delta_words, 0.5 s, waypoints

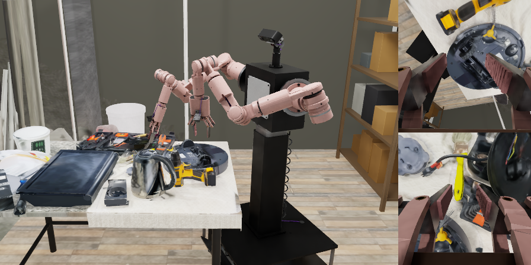R -256 723 1888, -33 94 -8, -26 -1 97, 37. L 13 611 1648, 7 98 19, -94 0 34, 57. Camera 838, 0 34 94, 100 0 0

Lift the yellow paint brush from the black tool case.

R left 2 down 11 near 12 cw 2 open 1 L right 0 open 1
